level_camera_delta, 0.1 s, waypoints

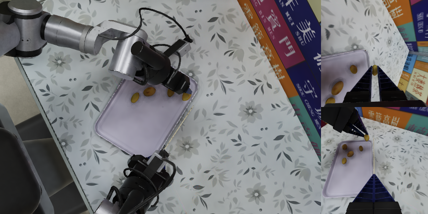R 14 1205 -73, 40 69 60, 83 0 -55, 2. L 88 1219 107, 59 77 -23, 64 -63 -44, 17. Camera 1307, 1 100 5, 100 -1 0

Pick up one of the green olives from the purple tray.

R500499501500500500498 L522492510493498491496
